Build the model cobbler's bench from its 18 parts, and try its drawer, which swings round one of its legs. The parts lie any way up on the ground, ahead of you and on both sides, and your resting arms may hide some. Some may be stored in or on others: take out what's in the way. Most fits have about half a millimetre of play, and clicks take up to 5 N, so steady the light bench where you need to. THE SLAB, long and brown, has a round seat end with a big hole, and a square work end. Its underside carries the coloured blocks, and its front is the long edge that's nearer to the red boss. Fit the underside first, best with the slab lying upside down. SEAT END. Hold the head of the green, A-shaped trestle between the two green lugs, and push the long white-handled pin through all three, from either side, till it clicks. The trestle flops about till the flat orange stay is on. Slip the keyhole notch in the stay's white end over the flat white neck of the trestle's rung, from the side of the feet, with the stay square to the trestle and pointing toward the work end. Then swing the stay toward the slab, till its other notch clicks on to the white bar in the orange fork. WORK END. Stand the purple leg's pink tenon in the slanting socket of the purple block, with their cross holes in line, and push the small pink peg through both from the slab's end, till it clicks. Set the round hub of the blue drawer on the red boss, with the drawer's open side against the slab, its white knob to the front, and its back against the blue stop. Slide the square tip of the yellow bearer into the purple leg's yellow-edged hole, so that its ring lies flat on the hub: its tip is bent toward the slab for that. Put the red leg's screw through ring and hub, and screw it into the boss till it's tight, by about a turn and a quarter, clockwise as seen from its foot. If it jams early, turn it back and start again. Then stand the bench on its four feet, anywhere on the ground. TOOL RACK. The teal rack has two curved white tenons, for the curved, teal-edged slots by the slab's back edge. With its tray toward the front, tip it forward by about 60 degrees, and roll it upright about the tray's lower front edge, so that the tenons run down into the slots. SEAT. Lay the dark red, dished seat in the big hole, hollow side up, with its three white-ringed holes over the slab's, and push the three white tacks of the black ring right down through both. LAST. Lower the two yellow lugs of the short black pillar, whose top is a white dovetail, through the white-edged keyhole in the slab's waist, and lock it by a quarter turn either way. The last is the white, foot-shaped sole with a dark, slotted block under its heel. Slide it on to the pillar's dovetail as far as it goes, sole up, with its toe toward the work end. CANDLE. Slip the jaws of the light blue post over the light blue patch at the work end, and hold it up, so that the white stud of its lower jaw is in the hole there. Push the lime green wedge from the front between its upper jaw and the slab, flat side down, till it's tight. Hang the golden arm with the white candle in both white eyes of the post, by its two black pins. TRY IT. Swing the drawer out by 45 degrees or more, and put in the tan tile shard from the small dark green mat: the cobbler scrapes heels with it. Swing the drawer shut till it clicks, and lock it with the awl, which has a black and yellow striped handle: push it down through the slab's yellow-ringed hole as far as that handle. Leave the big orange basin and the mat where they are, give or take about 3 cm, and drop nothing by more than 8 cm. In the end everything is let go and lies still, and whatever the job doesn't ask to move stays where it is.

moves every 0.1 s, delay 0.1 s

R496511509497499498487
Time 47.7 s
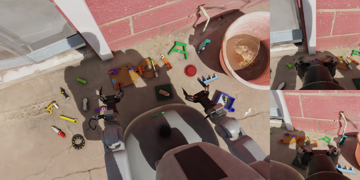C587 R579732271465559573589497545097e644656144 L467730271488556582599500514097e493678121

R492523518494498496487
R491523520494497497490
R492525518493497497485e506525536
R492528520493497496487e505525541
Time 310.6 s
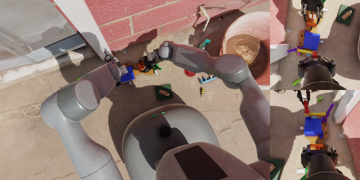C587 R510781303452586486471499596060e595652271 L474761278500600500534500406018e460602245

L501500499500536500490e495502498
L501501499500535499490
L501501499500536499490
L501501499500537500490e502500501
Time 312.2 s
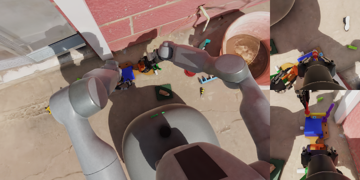C587 R509781302452586486471499596060e595652271 L474762278500600500402500521018e465601247

L500500499500537500490e494502498
L501501499500535499490
L501501499500536500490
L500500499500536500490e504500501
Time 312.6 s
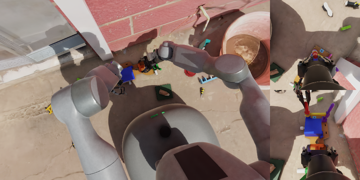C587 R509781302452586486471499596060e595652271 L474762278500600500428500569018e467601248

L500500499500536500490e499501500
L500501500500535500490
L500501500499536500490
L500500500499537500490e504500501
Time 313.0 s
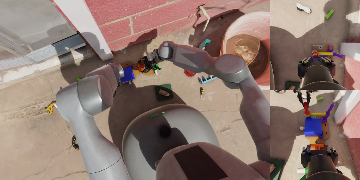C587 R509781303452586486471499596060e595652271 L474762278500600500474500597018e469601249

L500500499500537500490e499500500
L500501499500535499490
L500501499500536500490
L500500500500537500490
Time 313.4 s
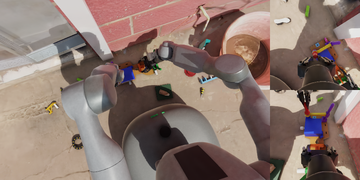C587 R509781303452586486471499596060e595652271 L474762278500600500529500596018e472601250

L500500500500521500490e497500499
L500500500500504500490e492500498
hold
hold
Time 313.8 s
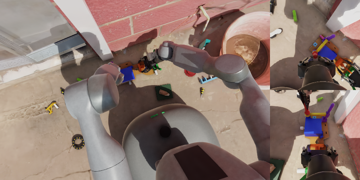C587 R509781303452586486471499596060e595652271 L474762278500600500552500585018e474601250

hold
L500500500500500500519
L500500500500500500519
L500500500500500500516
L500500500500500500505
